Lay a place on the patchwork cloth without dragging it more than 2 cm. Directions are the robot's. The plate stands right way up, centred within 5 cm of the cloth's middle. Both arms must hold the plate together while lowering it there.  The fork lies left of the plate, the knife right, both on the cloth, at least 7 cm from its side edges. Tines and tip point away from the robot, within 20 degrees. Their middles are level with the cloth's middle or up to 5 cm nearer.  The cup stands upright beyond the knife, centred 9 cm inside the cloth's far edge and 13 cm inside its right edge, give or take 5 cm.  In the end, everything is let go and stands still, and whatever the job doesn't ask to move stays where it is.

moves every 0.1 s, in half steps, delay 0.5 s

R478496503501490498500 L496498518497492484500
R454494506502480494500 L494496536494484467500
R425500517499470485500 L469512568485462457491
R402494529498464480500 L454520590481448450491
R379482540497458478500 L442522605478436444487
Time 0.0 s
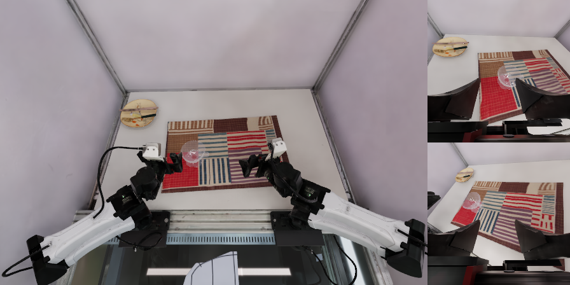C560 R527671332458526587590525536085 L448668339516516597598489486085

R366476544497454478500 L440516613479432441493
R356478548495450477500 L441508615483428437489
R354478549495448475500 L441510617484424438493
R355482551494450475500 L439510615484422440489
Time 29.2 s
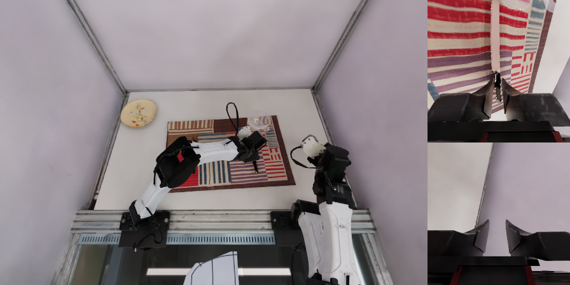C560 R608668328551546572547414522038 L538711352533582546592461504016

L496498499
L496498499
L496498499
L496498499
L496498499500500500516
L496498499500500500516
L496500499500500500515
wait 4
L490458492501502503500
L478424484503504505500
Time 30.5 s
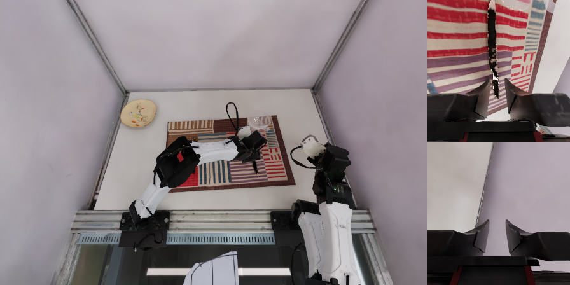C560 R608668328551546572547414522038 L538711352533582546592461504031

L455390483509512511500
L437372486516520516500
L393414505521528532500
L351470523524532550500
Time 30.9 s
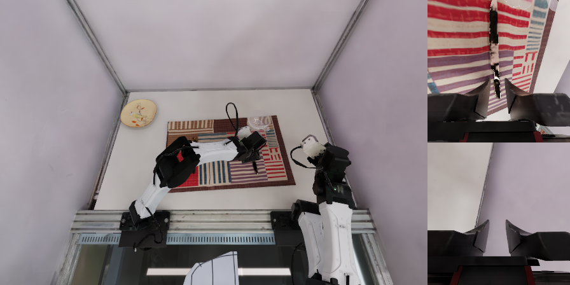C560 R608668328551546572547414522038 L537711352533583546592461504031

L319522538522534566500
L309544545523536573500
L316536543524540573500
L326520544526544569500
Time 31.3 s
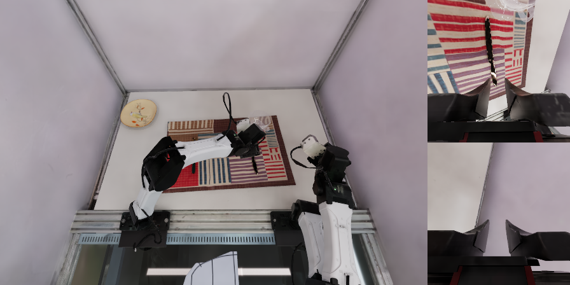C560 R608668328551546572547414522038 L532689350537578550592461494031

L335504549529546564500
L340500557530548562500
L342502560530548562505
L345502561530548562505
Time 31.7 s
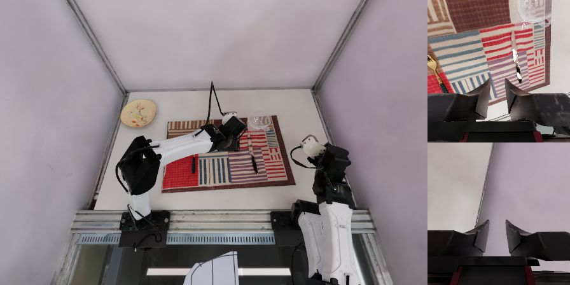C560 R608668328551546572547414522038 L504691357521581554597489479031

L349502562532548563505
L351500563532550563500
L352496565532550563500
L355492570533552561500
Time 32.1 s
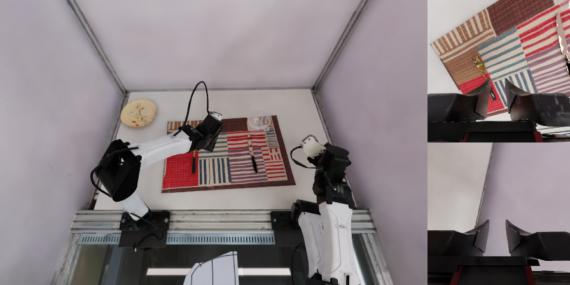C560 R608668328551546572547414522038 L477691363509579561590520462032

L361488572533554559500
L365486572533558559500
L369484571533558559500
L373480572535560560500
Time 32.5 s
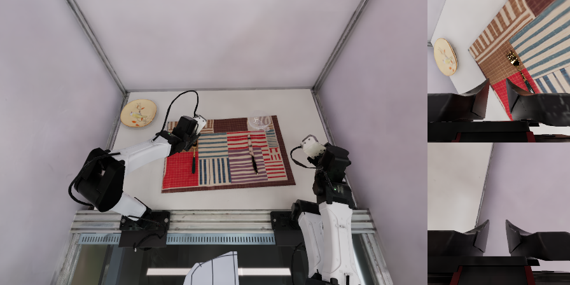C560 R608668328551546572547414522038 L450693369498572570572549451036

L370478569534556557500
L366482568534552557500
L378514565522542547505
L393542562513536538505
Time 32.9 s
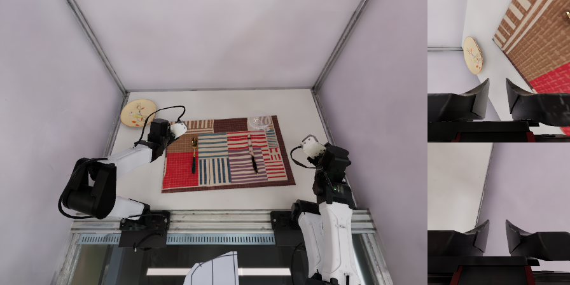C560 R608668328551546572547414522038 L421693376491562578546572448036

L449556559505532523500
L488550561504528512500
L515516557511524506500
L522498549512520502500
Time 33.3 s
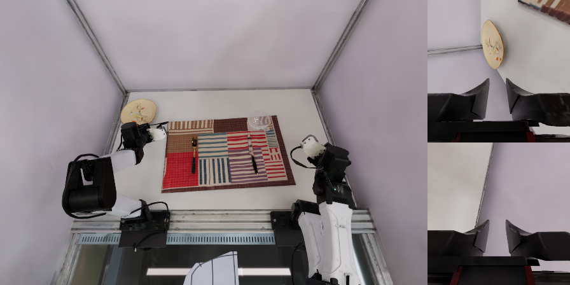C560 R608668328551546572547414522038 L393691382487549586518586453038

L522494537509516499500
L521500532507514498500
L520504528505512497500
L520506528504512495500
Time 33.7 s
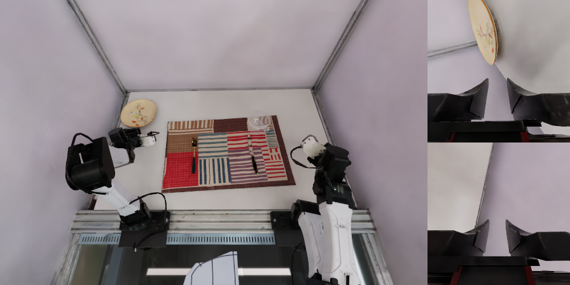C560 R608668328551546572547414522038 L384702385488551585506586450041

L520508523501510496500
L516506516501508496500
L511504506
L504504501
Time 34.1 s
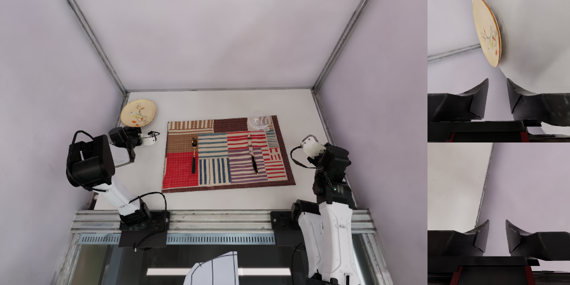C560 R608668328551546572547414522038 L384700387489548587504588452041

hold
L499504497
L499504497
L499502497
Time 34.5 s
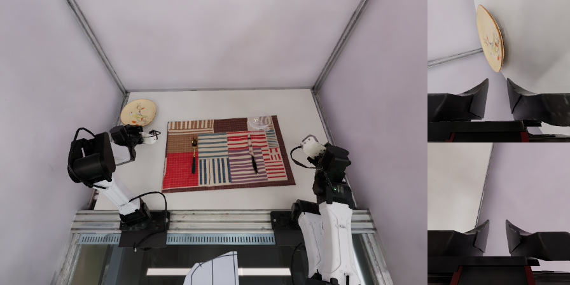C560 R608668328551546572547414522038 L386701390494547588503588453041

hold
hold
hold
L499502497
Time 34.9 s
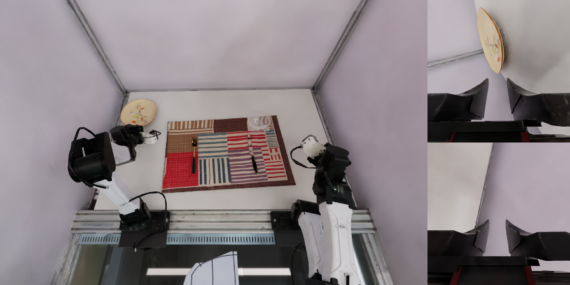C560 R608668328551546572547414522038 L387701390494547588503588453041

hold
L499514510
L501526523500498500500
L501538536
L498538546
L493524546
L489510547506494502500
L488502542506496502495
L490506537502496501495
L491506522500496500484
L492506510500496500487
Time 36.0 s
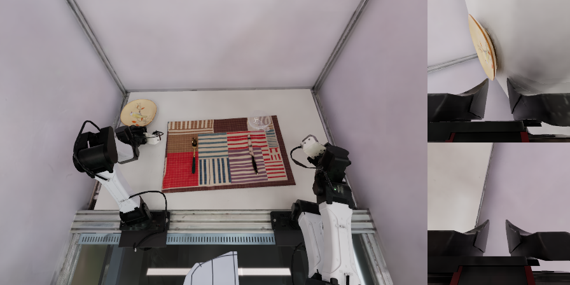C560 R608668328551546572547414522038 L388710395496549587503587451041

L495504503500496500490
L494504500
L494502500
L494500500
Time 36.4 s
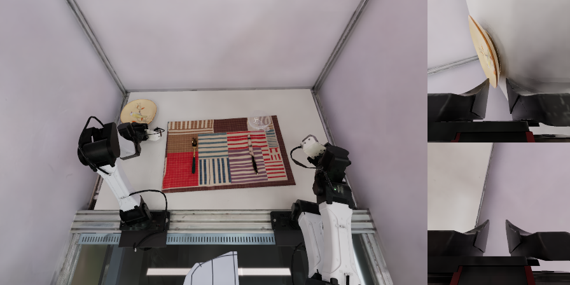C560 R608668328551546572547414522038 L387710401496547588502588453033

L496500501500496500476
L496500501500496500476
L497500501500498500485
hold
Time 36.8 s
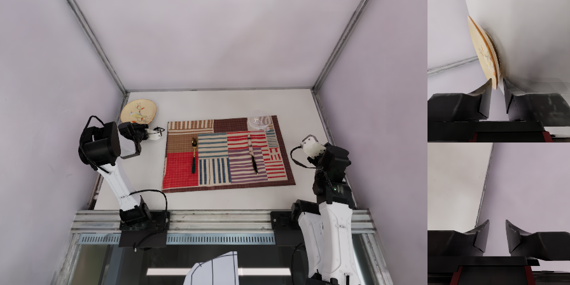C560 R608668328551546572547414522038 L387711402496547588502588453024

hold
hold
L498480499
L499460497499500497496
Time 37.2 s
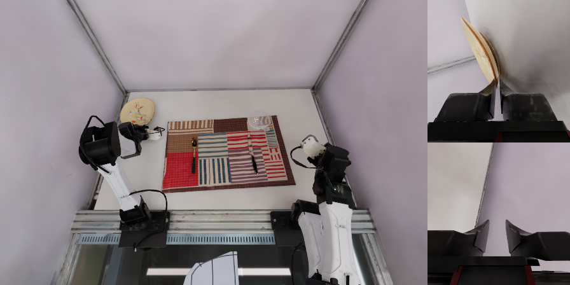C560 R608668328551546572547414522038 L387711401494548588503588453005

L499440497
L499422497
L499416502
L496410511511500504496
L494414517515502505496
L493418521519502506496
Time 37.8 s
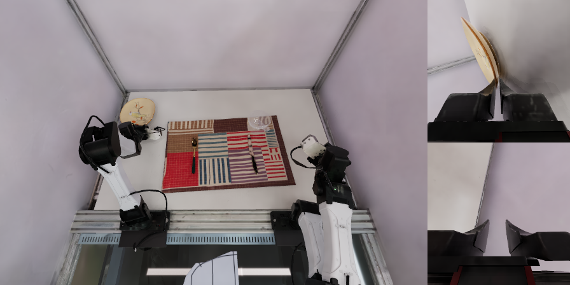C560 R608668328551546572547414522038 L387711401494550587504587451005

L493420523521502507496
L493420523523502507496
L494420523523502507496
L493420523523502507496
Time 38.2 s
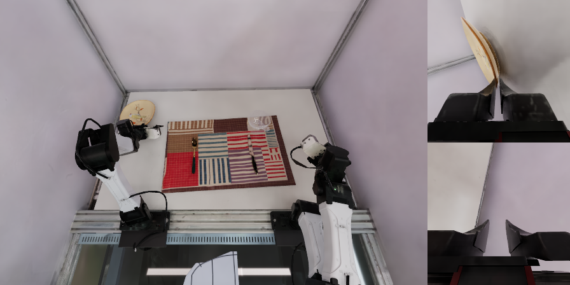C560 R608668328551546572547414522038 L388709399495556583507583445005

L494422523523502507496
L494428525523502507496
L494440523519502506496
L496460520515502507496
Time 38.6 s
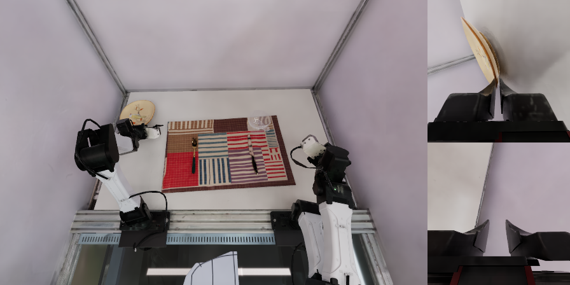C560 R608668328551546572547414522038 L388708398495556582507583444005

L498478514511502506496
L501490509505502504496
hold
hold
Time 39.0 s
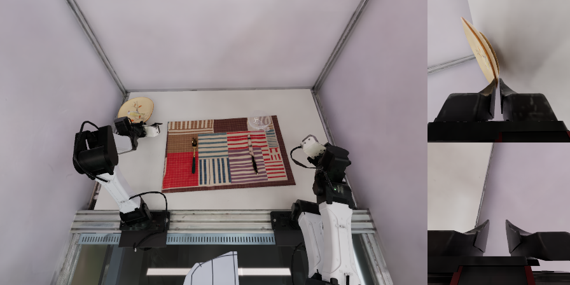C560 R608668328551546572547414522038 L387702400495552585506585448005

L500506500
L500504500
L500504500
L501506498
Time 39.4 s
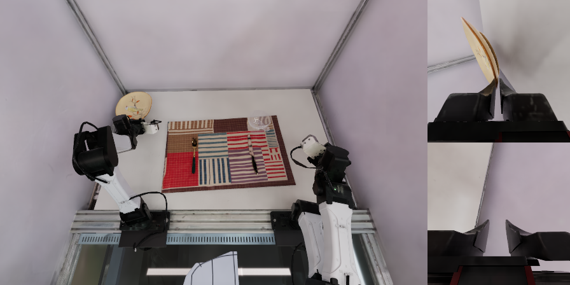C560 R608668328551546572547414522038 L387698402494548588505588452005

L500506500
L500506500
L500506500
L501506498
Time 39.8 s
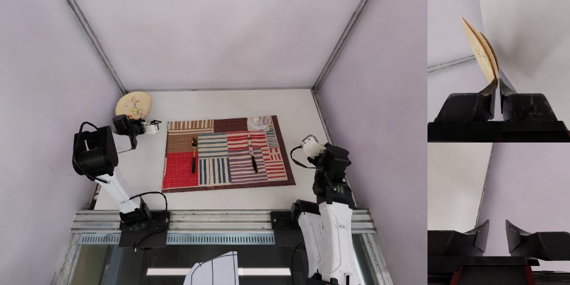C560 R608668328551546572547414522038 L387698402494548588504588452005

R481504506498486499500 L523492493502508501496
R463510511497474497500 L544480487506518502496
R432516520498454493500 L580478469506528500496
R405526528497436489500 L613478451504538499496
R384534533498422487500 L647486430503548499496
R373534534498416487500 L665496421498554499496
R367530534501412485500 L669506414496556499496
R362526535503410484500 L668514410494556498496
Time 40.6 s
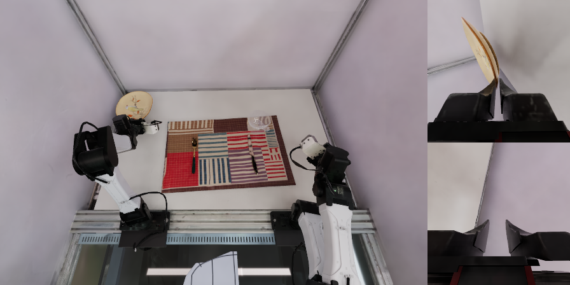C560 R605667329547544577544413523038 L389697401496547588501588453005

R359520534508410484500 L665518407492556498496
R356512535513410485500 L662524404490554499496
R355502537517408487504 L663524402489554501496
R356496535521408488500 L659528401487554500496
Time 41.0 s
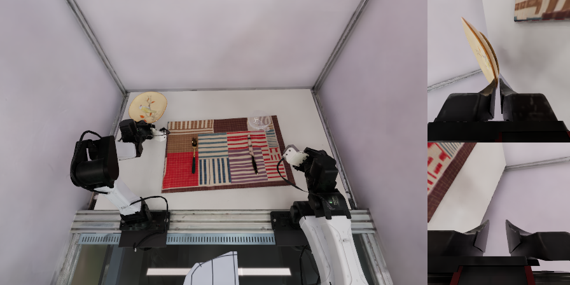C560 R588671335516541590527411535038 L411693392517545588490589456005

R357500533519408487505 L658534396485554501496
R352502529520406485500 L653538394482554503496
R357508525517410487500 L646540394482552505496
R365510521516414489500 L641538397484550505496
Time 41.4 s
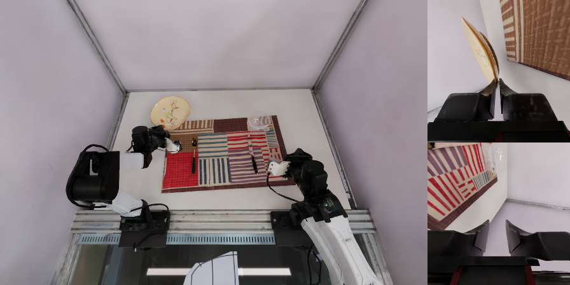C560 R569676339482540590505409541038 L436691382540543581479590463005

R381510518513424492500 L619538406484544505496
R394506514512432496500 L601536417485538506496
R414492512513446500500 L571532439485528506496
R429476512514456502500 L552530456487520506496
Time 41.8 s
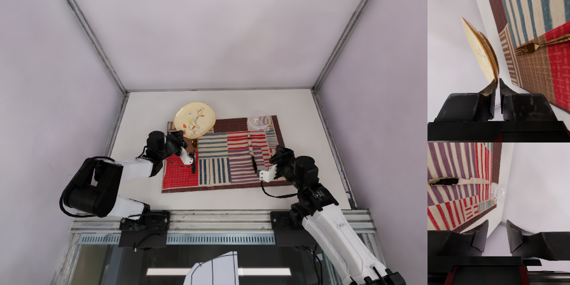C560 R552682344452543576482410539042 L462689370562542567469591471005

R447456514519468506500 L528530473487512506496
R461456510516478508500 L514530483487506506496
R471464505513484506500 L502534486487504506496
R476470503509486505500 L500536487487502506496
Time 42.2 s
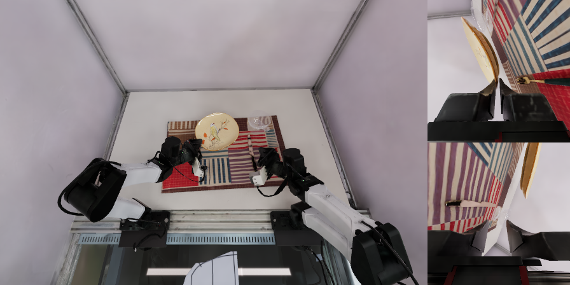C560 R539692346436552556464415539042 L481689359575543551463590478005

R479472501509488505500 L500536487487502506496
R479474501509488505500 L500536487487502506496
R481478500507490504500 L500532487487502506496
R487486500503494503500 L500522487491502503496
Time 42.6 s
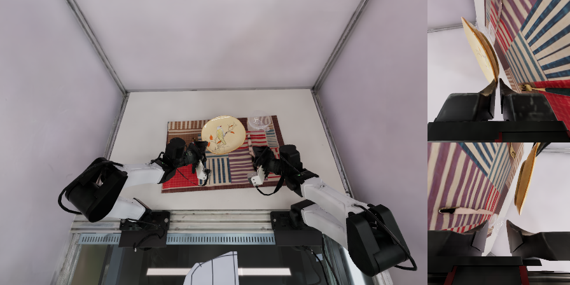C560 R535690347431549553462413532042 L485688357577543548462590480005

R494492500 L501512492
L501504496
hold
hold
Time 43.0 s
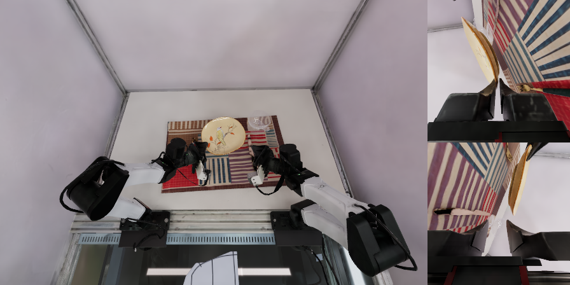C560 R533688347428547551462412528042 L484691356576546546460589477005

hold
hold
hold
hold
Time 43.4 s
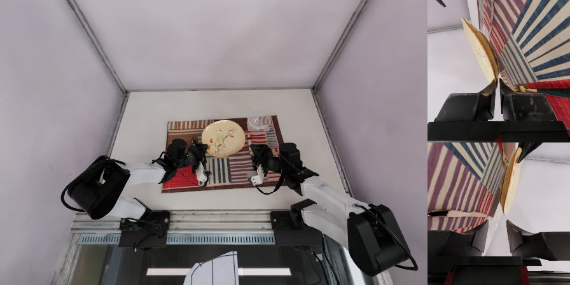C560 R532686348427546550463411526042 L484693355576548545459588475005

hold
hold
hold
R487492515504502501500
R470480528506504502500
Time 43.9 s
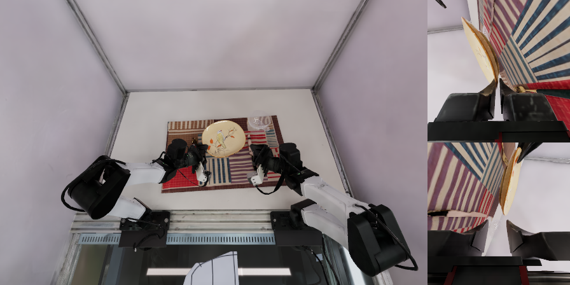C560 R532686348427546550462411526042 L485693355576548544460588475005

R459486535506504502500
R459490541505506504500
R468500540505508504500
R474508536503510503500
R477506530503508503500
R480504529501508503500 L499502497
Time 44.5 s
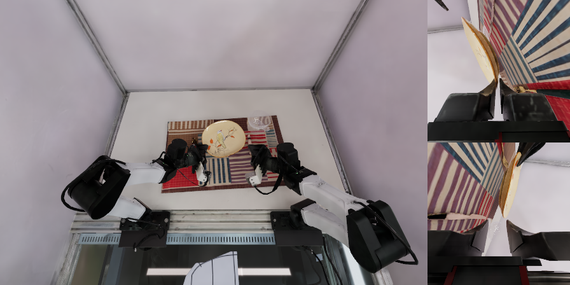C560 R528686348426546548461411525042 L485693355576547544460588475005

R489496526503506503485 L499502497
R495490522503506503485
R501488515503506503488
R502490513503506503500
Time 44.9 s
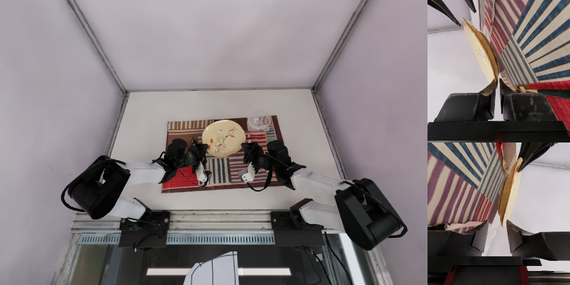C560 R522690351426548547460412526042 L485692355576547544460588475005

R503492511503506503500
R503492511503506503500
R503494509502506501500
R502498507500504500472
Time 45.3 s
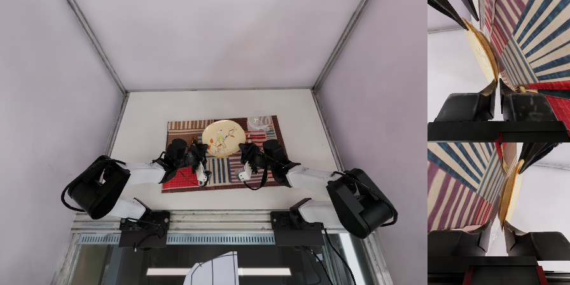C560 R521691353426547547461412526028 L485692355576547544460588475005

R503500505500502500472
R500502500500500500481
R500500500502498501495
R500498500502498501495
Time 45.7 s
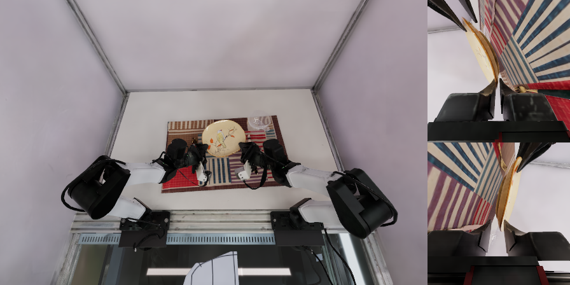C560 R521689354426546549462411526028 L485693355576547544460588475005

R500498500503498499495
hold
hold
hold
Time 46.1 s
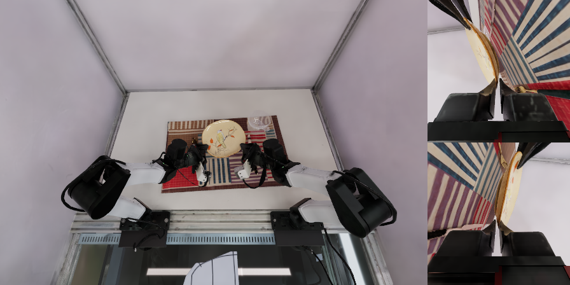C560 R521690354427546550462411527005 L485693355577547544460588476005

hold
R494498506510498508495 L501510504504498501496
R487498513518498514495 L503518509508498501496
R487520513518498516495 L501540509508498502496
R492534506514498515495 L504554506505500504496
R496542501510498514495 L508556502503502503496
R496544499508498513495 L508552502503502503496
R499536497507498511495 L508544502
R499530496506498508495 L508534501504502501496
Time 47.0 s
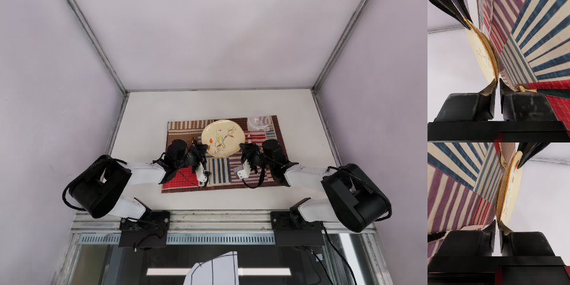C560 R520694355426545551464410526005 L484696356575548546459588476005

R502520494506498506495 L506526500504502501496
R502520494503498503495 L504524499
R502512492 L505518497
R502504492 L505512497
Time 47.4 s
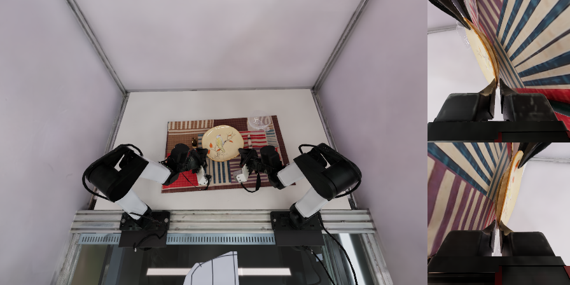C560 R520706355425544550466410528005 L484706355573552544455586474005

R503500490 L505506497
R503500490 L504506495
R501500490 L504506495
R501500490 L504506495
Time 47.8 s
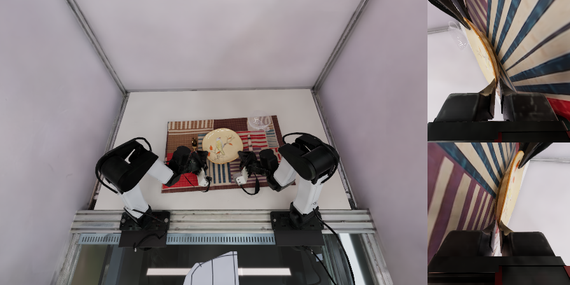C560 R520710355425543550467410527005 L484710356573552545454585475005

R501500490 L503506497
R501500492 L501506496
R498500493 L499506497
R497500495 L497506497
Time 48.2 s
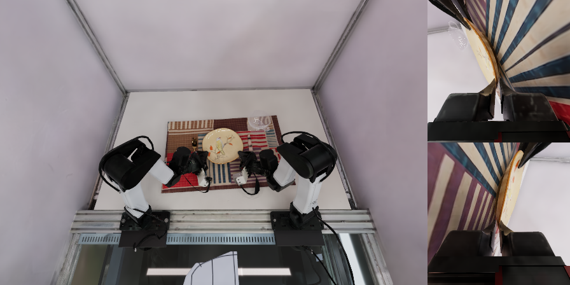C560 R520710355425543550467410527005 L484710356573551545455586476005

R497500495 L496506499
R497500497 L496506499
R497500497 L496506499
R497500497 L496506499
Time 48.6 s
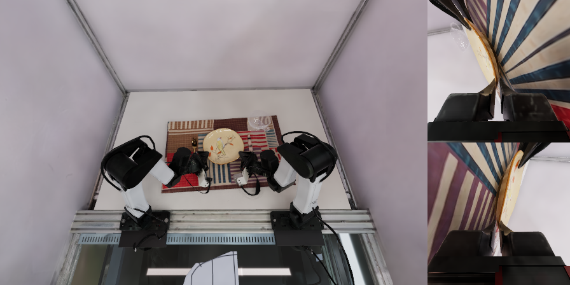C560 R521710355425542551467409526005 L485710355574550545455586477005

L499506497
L499506497
R497500497 L499506497
R497500497 L498506499
R497500497 L499504497
L499504497
L499504497
R496498499499498502514 L499500497497500503514
R496494499499498502506 L503494499497500501507
R496494499499500502516 L501496498497500501516
R506496508501506498507 L500496500497500503507
R511500512501510496507 L500496500497500503507
R513504513502512494500
R515506513500512494500
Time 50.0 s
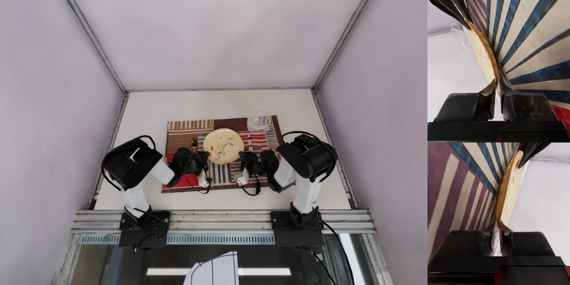C560 R520710354423542548467409526014 L485710355574550545455586477015

R515506513500512494500
R527494500500510494507 L483490488494500504507
R537482489500508494507 L470480475492500504507
R556480476494512494513 L445482463485494506514
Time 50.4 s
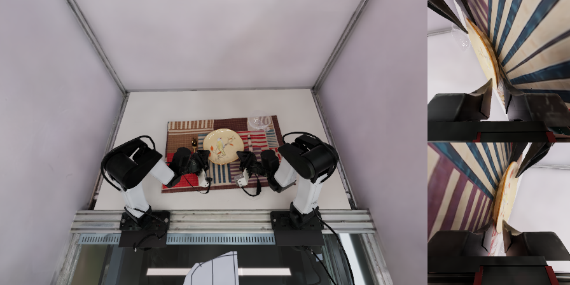C560 R519708353421540546468408525021 L485710355574550545456587477021

R571490471485516493509 L424492454479486508509
R566496471477520493514 L427486459475478506517
R554504469470522494509 L435484460468472506511
R540500469468522496513 L450474465469470505517
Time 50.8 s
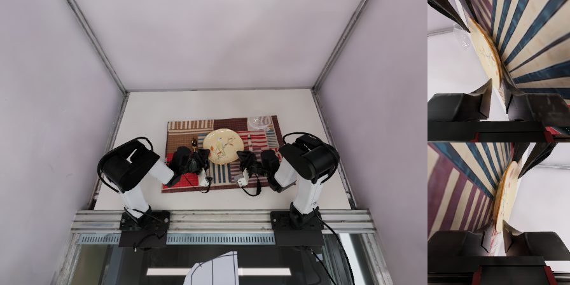C560 R520707352421540547468408525026 L485706355574550545456587477028

R538502473463528496508 L458466474472468503509
R536496480465528497512 L471470486478472503511
R531482489471528499508 L480474496483478501505
R521476499479524499509 L480502498485482506500
